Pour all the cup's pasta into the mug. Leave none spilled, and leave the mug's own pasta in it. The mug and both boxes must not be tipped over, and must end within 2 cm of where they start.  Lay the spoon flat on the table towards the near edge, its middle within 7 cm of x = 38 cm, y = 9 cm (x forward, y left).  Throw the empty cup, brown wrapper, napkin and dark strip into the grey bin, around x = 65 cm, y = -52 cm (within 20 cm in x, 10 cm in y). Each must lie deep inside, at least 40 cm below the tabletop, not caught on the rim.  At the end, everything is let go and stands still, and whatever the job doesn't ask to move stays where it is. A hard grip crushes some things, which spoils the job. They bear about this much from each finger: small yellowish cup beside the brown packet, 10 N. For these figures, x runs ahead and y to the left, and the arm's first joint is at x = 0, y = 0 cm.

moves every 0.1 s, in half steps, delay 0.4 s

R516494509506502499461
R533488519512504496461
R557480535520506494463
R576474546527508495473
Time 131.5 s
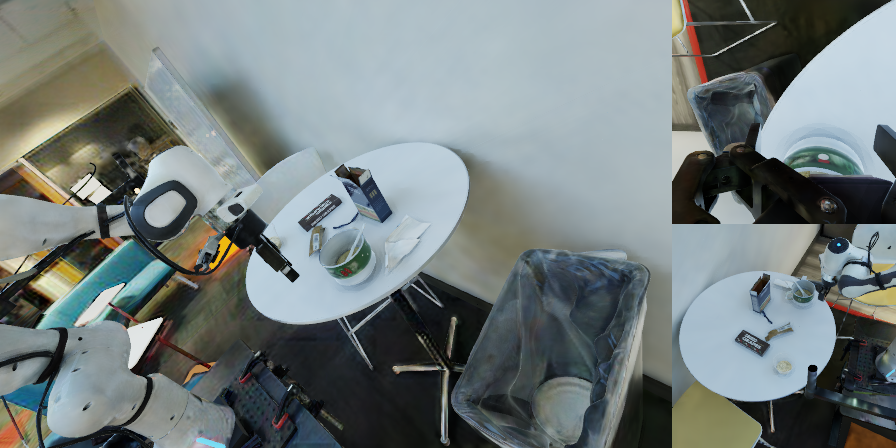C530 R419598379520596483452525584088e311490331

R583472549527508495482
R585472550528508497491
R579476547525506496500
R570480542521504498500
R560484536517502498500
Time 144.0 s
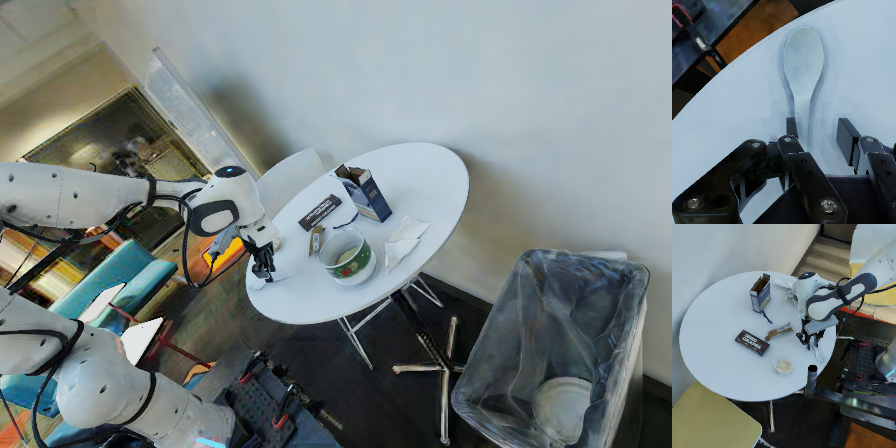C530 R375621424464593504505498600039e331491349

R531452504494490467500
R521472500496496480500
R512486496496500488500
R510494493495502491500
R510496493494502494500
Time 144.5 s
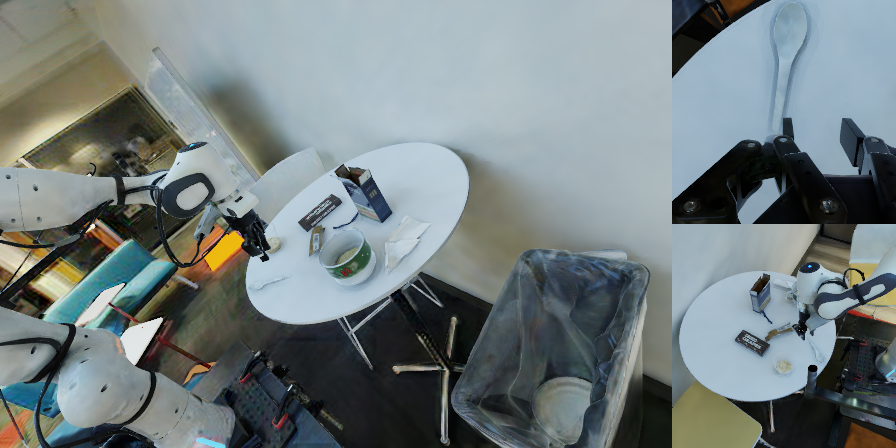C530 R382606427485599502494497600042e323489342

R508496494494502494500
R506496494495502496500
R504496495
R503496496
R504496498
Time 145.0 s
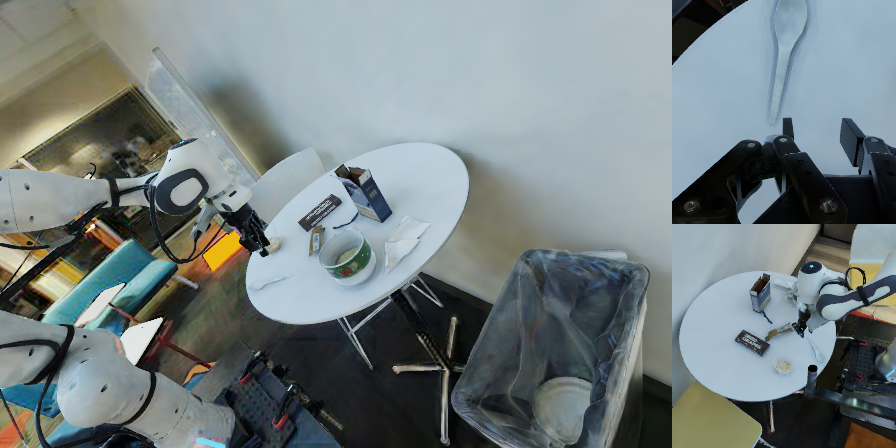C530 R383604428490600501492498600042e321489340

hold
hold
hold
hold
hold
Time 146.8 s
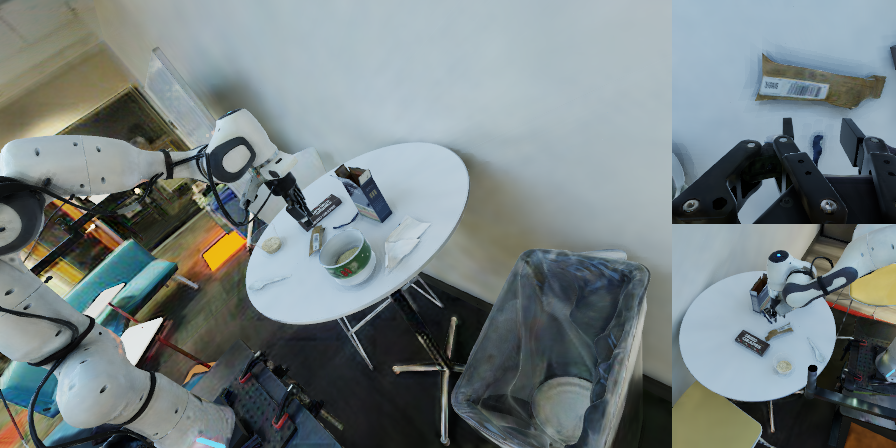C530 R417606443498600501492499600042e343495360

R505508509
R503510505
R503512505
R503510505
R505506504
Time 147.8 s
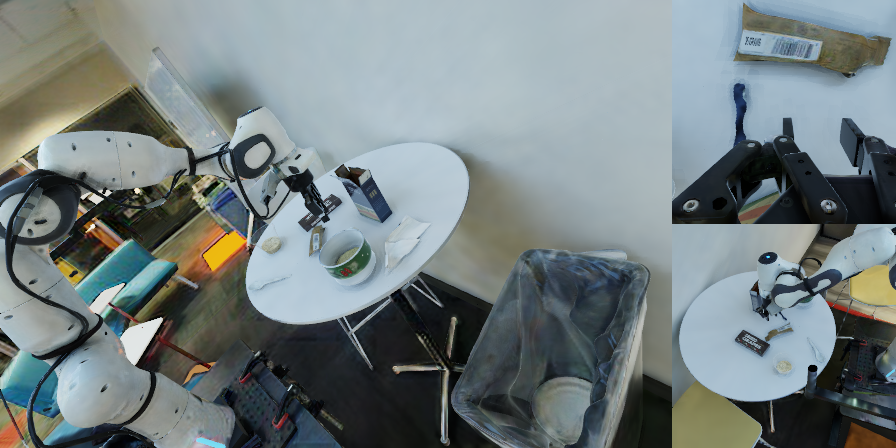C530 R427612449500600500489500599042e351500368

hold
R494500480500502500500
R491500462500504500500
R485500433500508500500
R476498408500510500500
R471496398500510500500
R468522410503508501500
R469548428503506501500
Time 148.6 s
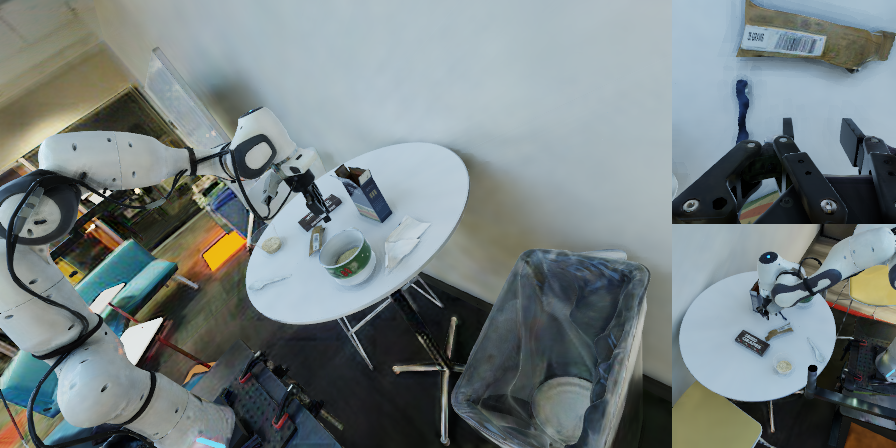C530 R428613447500600500490500599042e351500367

R473558449
R476558467
R483550482
R488540490
R492532493
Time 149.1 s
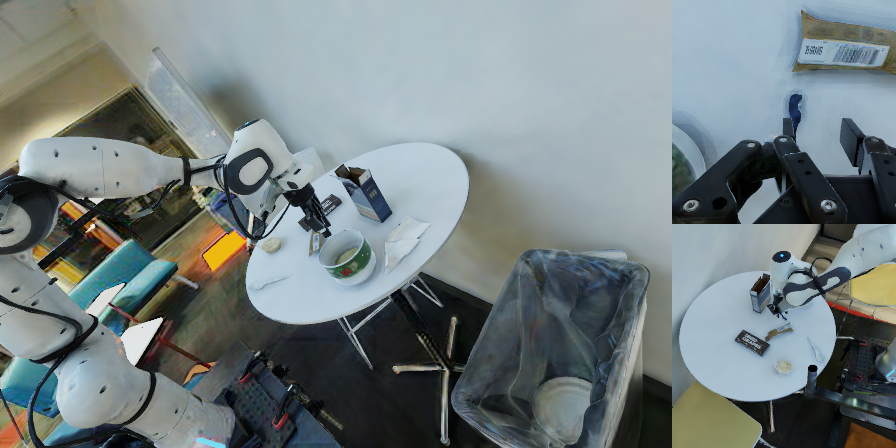C530 R427617434500600499495501600042e348497362

R493522495
R493512495
R493506495501500502460
R493504495501500502460
R493504495501500502462
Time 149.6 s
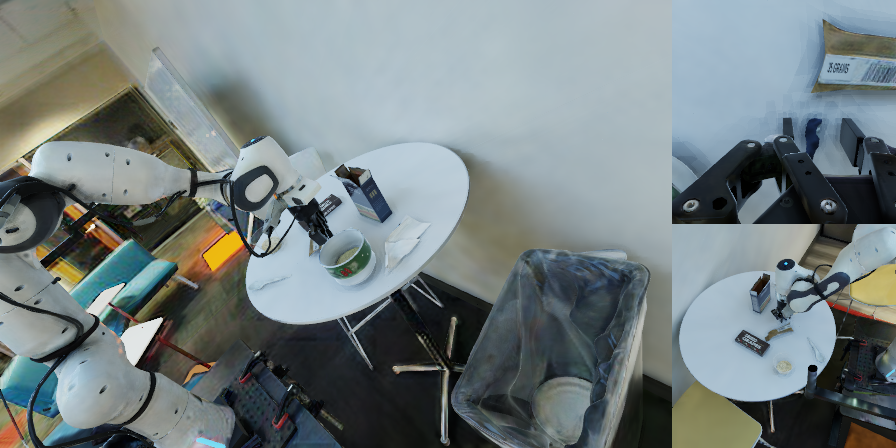C530 R425625431501600499495501600042e349498363

R493504495501502502471
R493502495501502502481
R493502495503500501489
R495502496502500499490
R495500496500500500490
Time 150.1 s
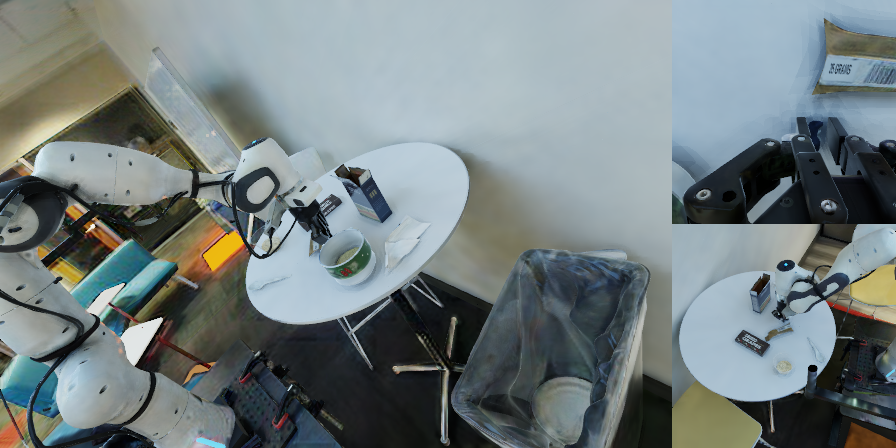C530 R425625431500600499495501600016e349498363

R495500496
R495500496
R495500496
R495500496
R495484496
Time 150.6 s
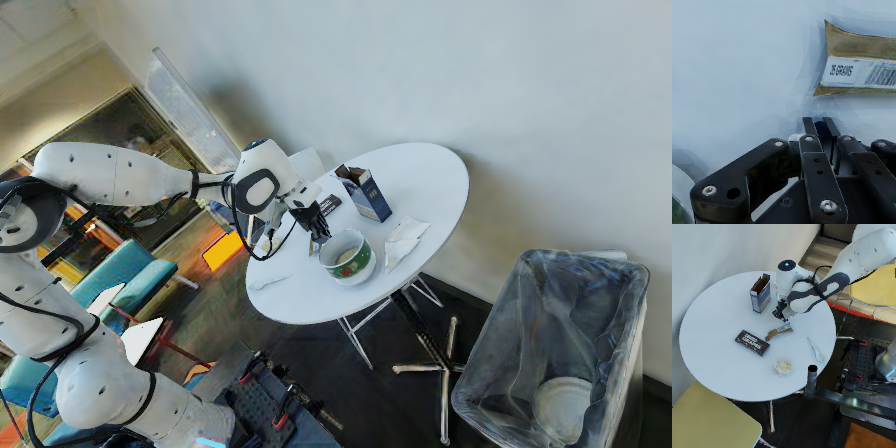C530 R425626431500600500495500600011e349498363

R496468497
R503430494
R512394489
R531368477
R550356467
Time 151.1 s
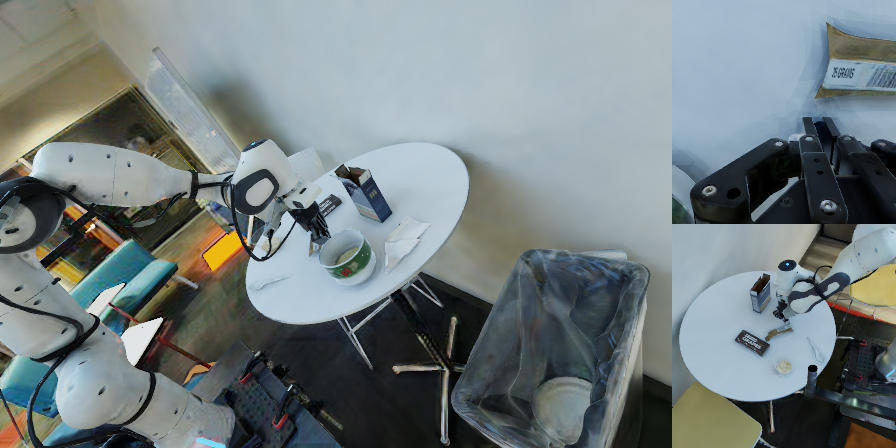C530 R425626431500600500496500600011e349498363

R563358457
R570366452
R567380456
R561392461
R542426478
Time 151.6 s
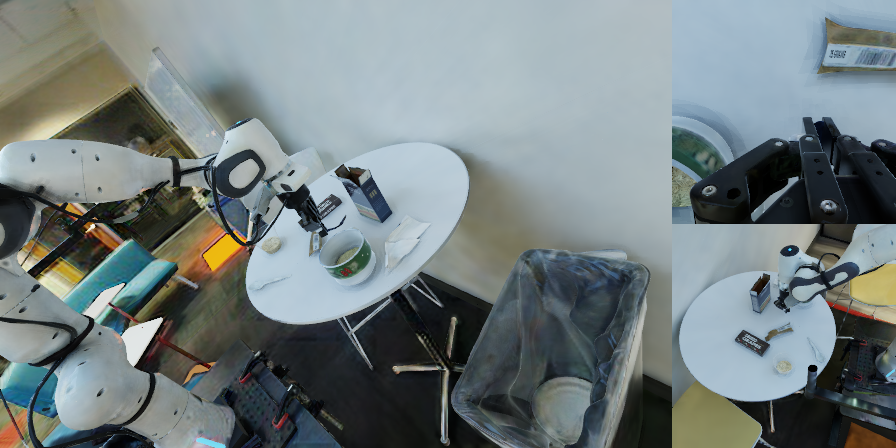C530 R427611428500600501496499600010e344494357

R527454490
R515476499
R510486502
R511490503
R511496503
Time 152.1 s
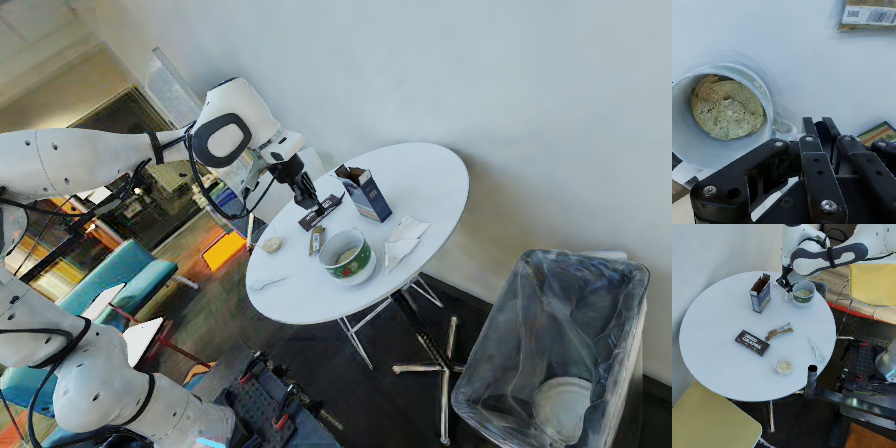C530 R437591419501600501496499600010e341493352

R509500504
R505502502
hold
hold
hold
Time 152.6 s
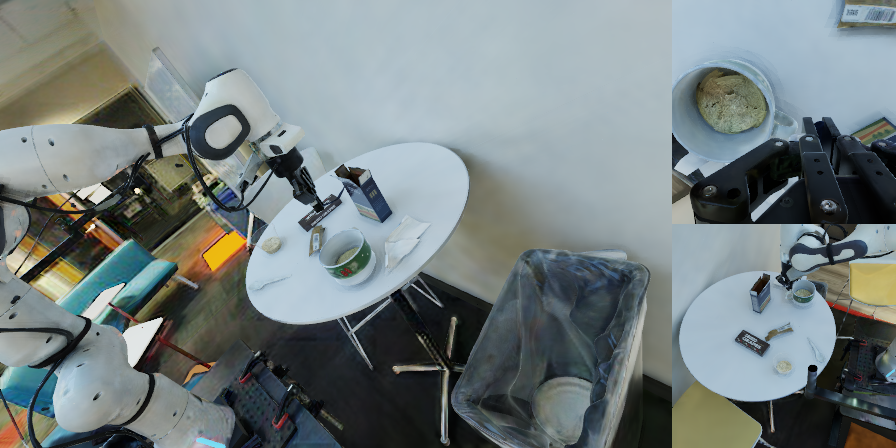C530 R438588419500600500496500600010e342493352

hold
hold
hold
R504500498e499500498
R520506491504496498490e508502503
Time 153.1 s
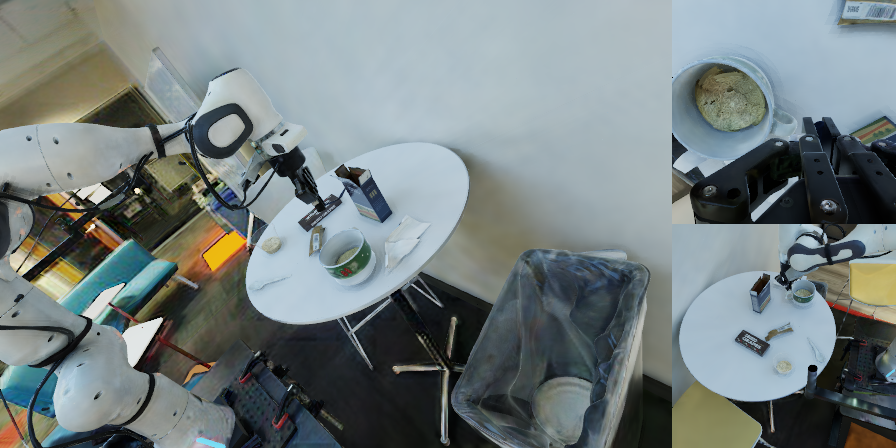C530 R439588419500600499495501600010e343493353

R547514482506492499490e523508506
R580526471508488498490e542514512
R615540462512484496490e563524516
R643554454517480493490e583534520
R662566442519478492490e597542517
R674574426520476491490e608550508
R680578409521474489490e614558498
R684582394521474484490e619564485
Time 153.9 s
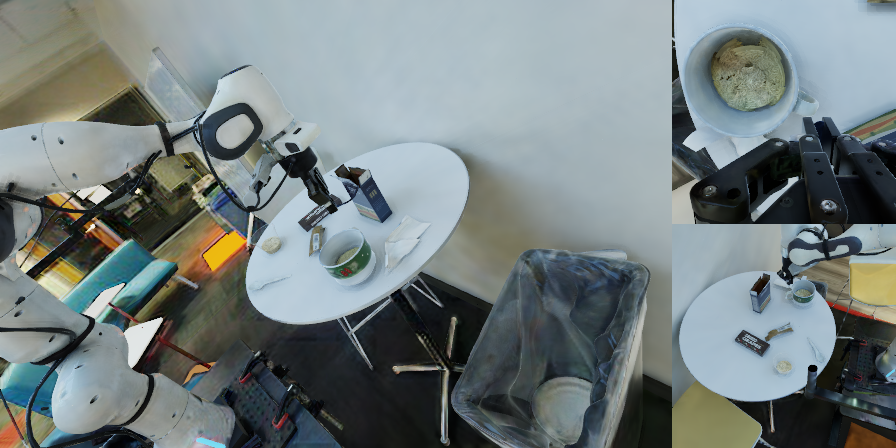C530 R449591412501600500488500599010e348495353

R680586378520476483490e617570472
R670586367518476479490e611574462
R656584363516478478491e602574453
R641580364516482478491e593574449
R622572375514484479491e578570447
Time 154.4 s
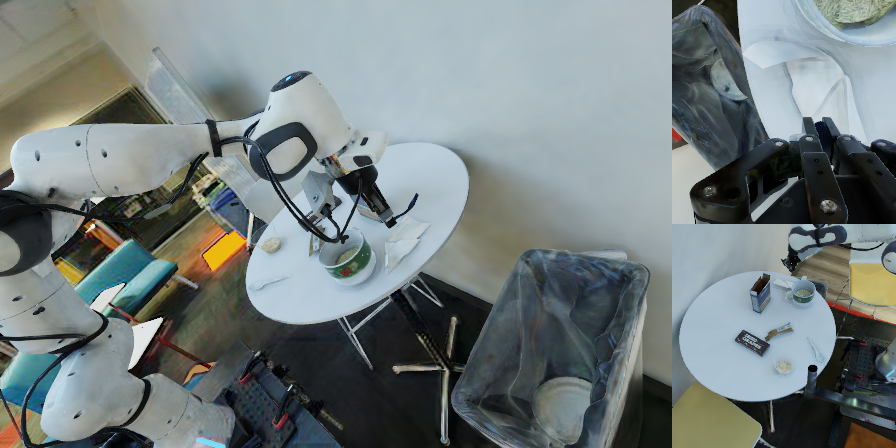C530 R479604391505599509472493596010e365503353

R602560389512488480491e564562450
R583548413509490482491e550552458
R562530447508494485491e533538469
R544516481509498486491e521524480
R531506504508500489491
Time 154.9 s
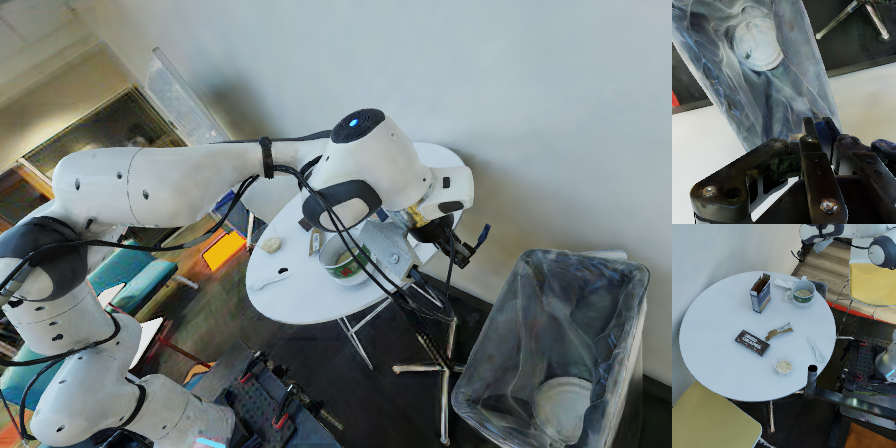C530 R502619362513598515459491591010e381514346

R524500512509502491491
R519500510508502494491
R519500506508504494491
R515502503508504494491
R514504501506502494491
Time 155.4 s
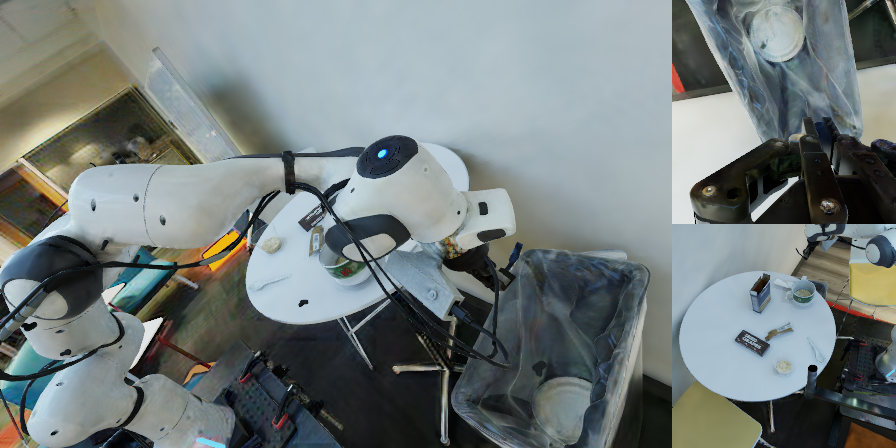C530 R509624351516597516454493589010e386520341

R509504500
R504502500
hold
hold
hold
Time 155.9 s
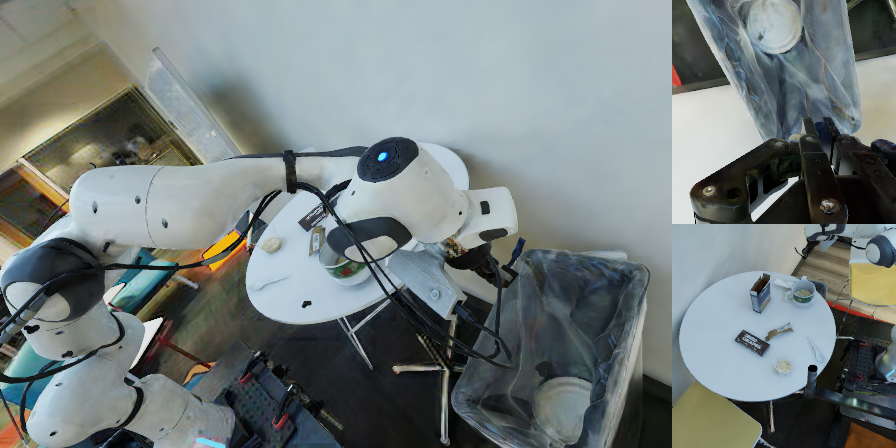C530 R511623352519596519455492589010e386520341

hold
hold
hold
R497498499500500500540
R497498499500500500540
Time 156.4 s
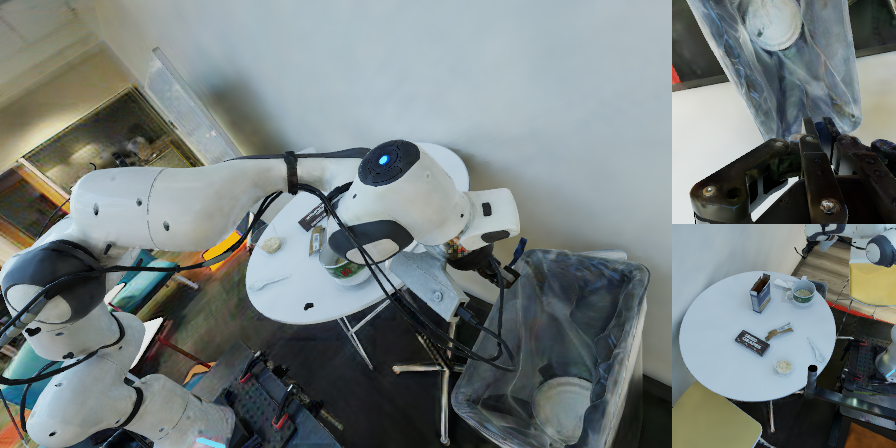C530 R511624352519596520455491589010e387520340

R497496499500500500540
R497494499500500500540
R482486509498498501540
R467478520498494501531
R436454538496486500522
R404432553492478502514
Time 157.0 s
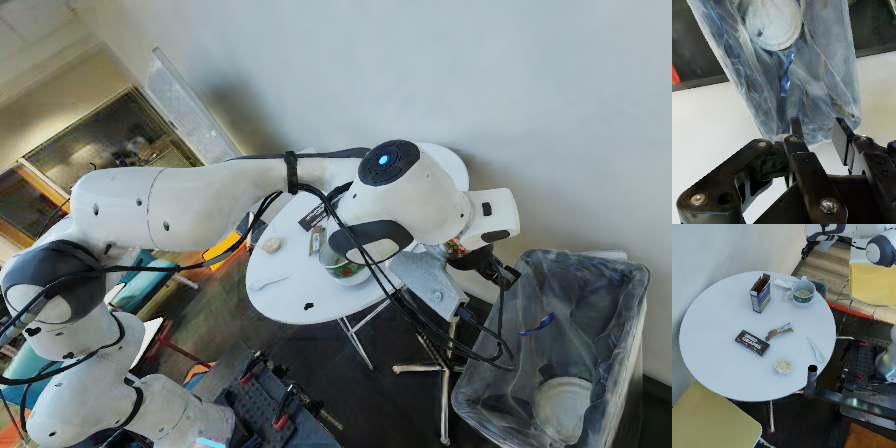C530 R511624352520596520455491589034e386520340

R377416563490474503505
R359406563488472504500
R382432538489480506500
R375434532489480508500
R372436532489478508500
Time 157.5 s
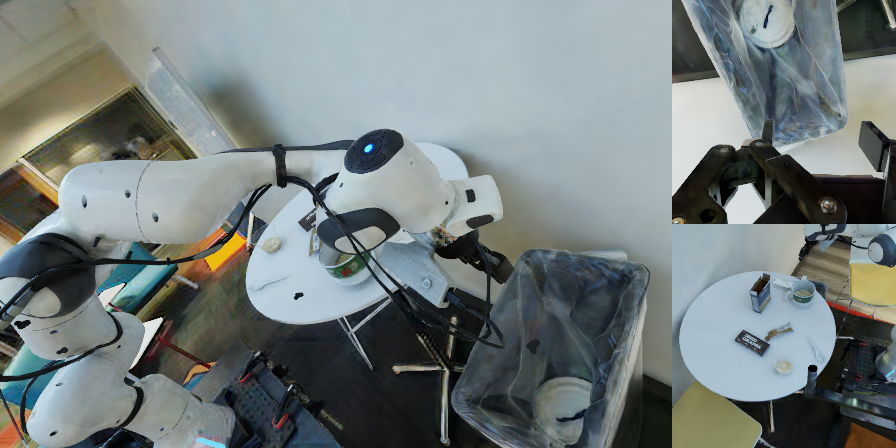C530 R507618359519596521449492585069e382516341

R361430542486474507500
R354420550486472507500
R349414553486470507500
R348412551485470506500
R355418543485472506500
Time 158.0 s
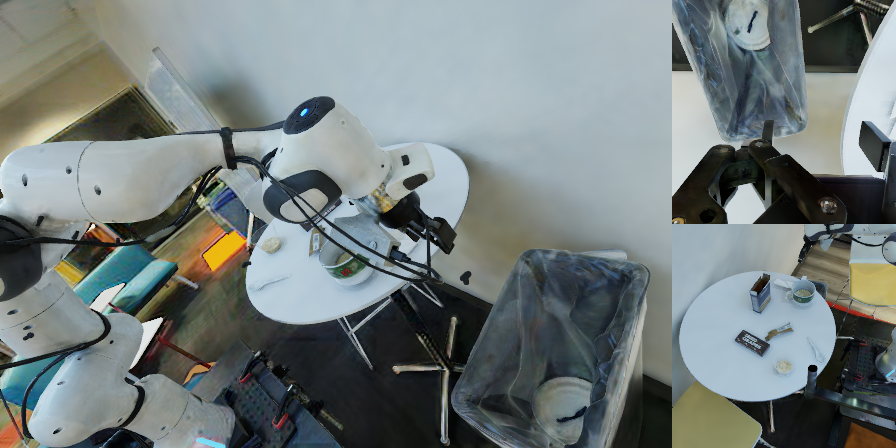C530 R491604370516597520437495578069e368504344

R361424537487474505500
R397450516488482504500
R430474496490490503500
R457496479490496503500
R471508475491498505500
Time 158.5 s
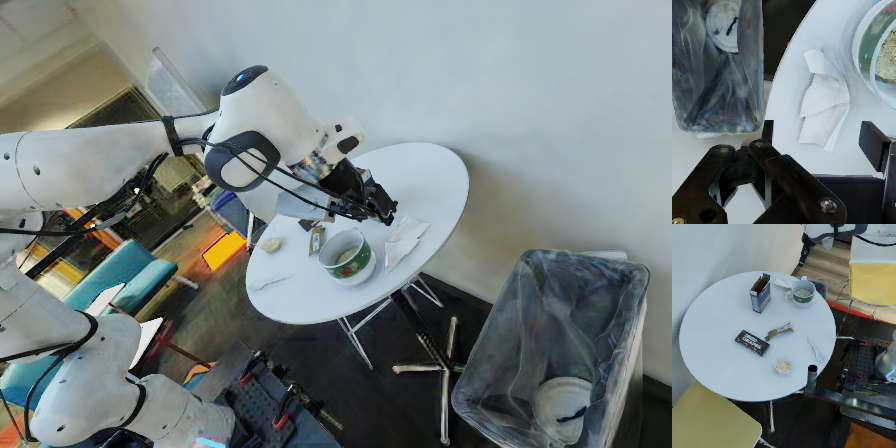C530 R470588384511598518424497565069e351495345

R476508476491498505500
R480506479493500504500
R483500482495500503500
R486496487
R491494491
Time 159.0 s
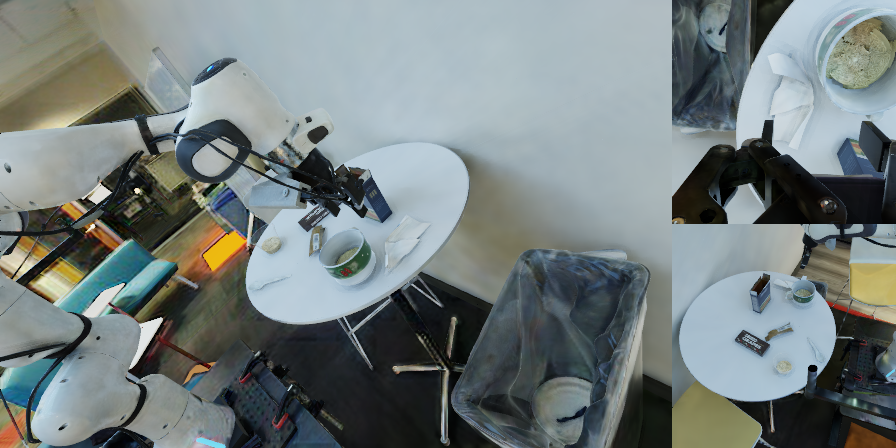C530 R462583387510598516420498560069e342492344

R495496496
hold
hold
R502502504
R502502504
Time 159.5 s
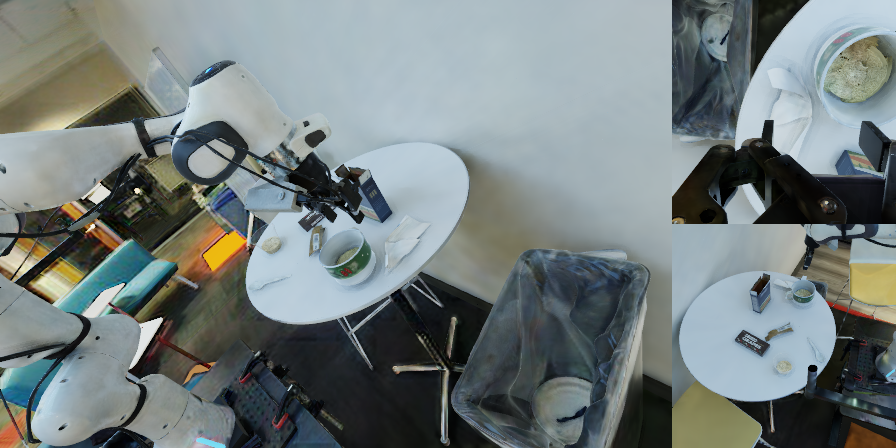C530 R460584385509599514420499560069e341492344

R504502503
R504502503
R504502503
R504502503
R504502503
R504502503
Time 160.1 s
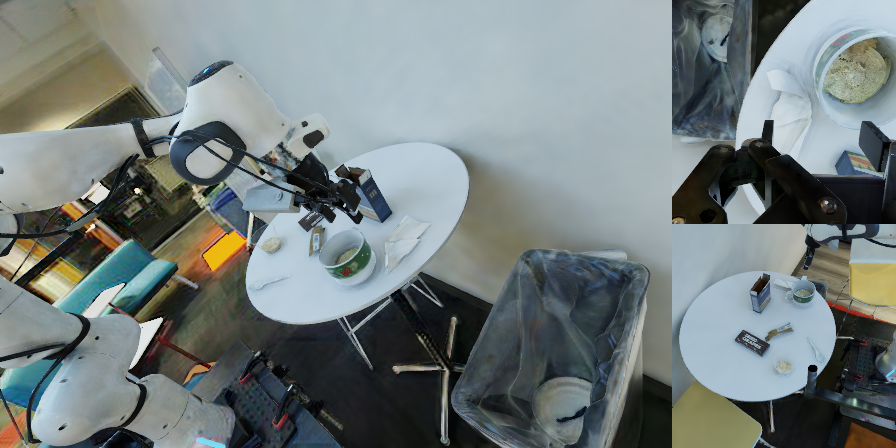C530 R459583385509599514420499560069e341492344

R499506514500498500500e506502503
R487518548498490501500e509502509
R466536595495480503500e514504518
R438558644493468504500e519508531
R411576683491460505500e520510542
R387588702488454504500e518512551
R369592705488450502500e516514560
R356592694488448499500e507514564
R354588670489450497500e500514564
R367578638491456496500e494514557
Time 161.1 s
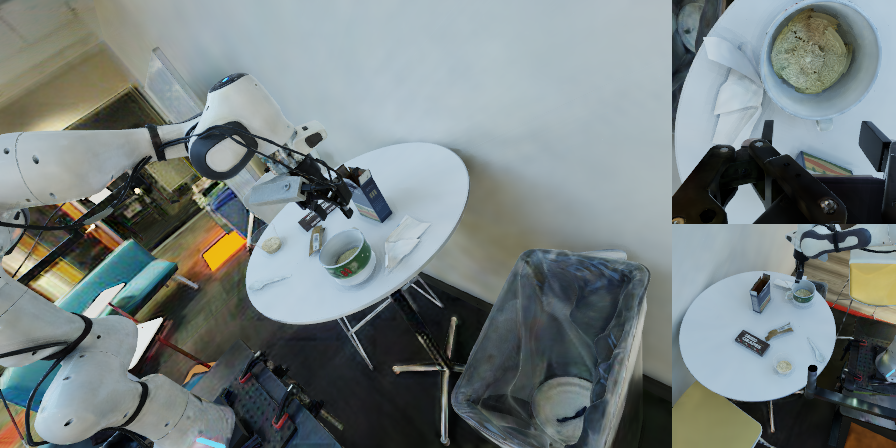C530 R448592406502599510411497546069e343493349

R391562603493464495500e493512547
R430542564495476496500e495508530
R473522530500486496500e499504514
R501508511503494496500
R514502501
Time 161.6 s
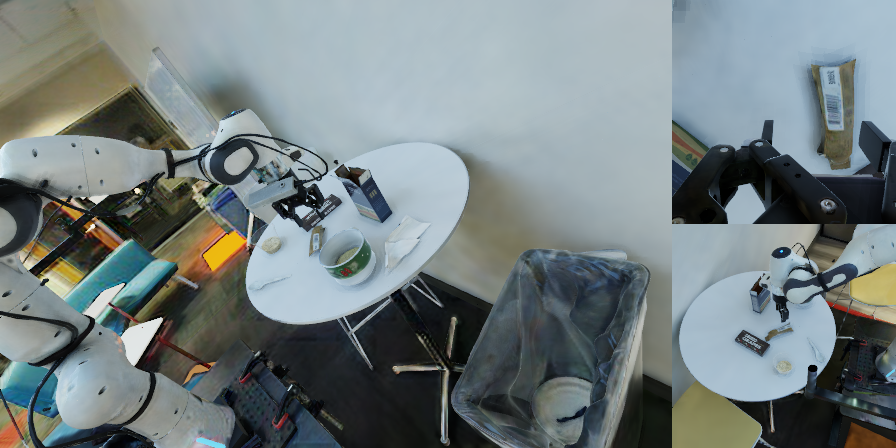C530 R417608442498600501401498515069e344495360

R513500500
R511500503
R509500504
R508502503
R504502500
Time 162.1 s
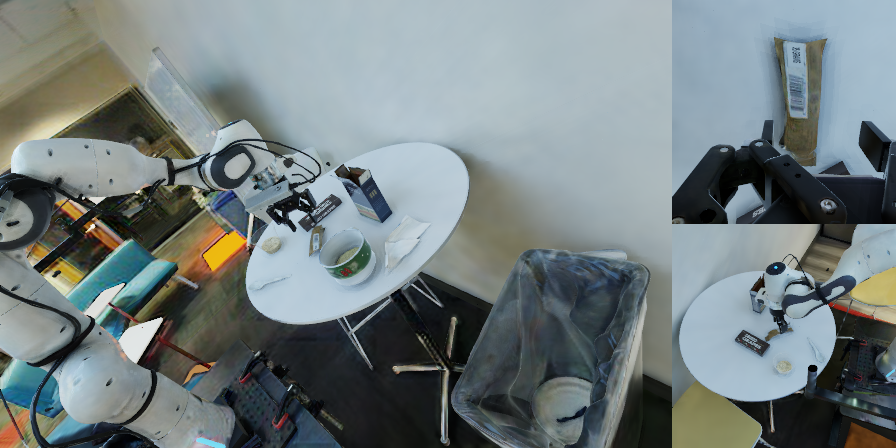C530 R410612447499600498400499508069e343496363

R502502499
hold
hold
hold
hold
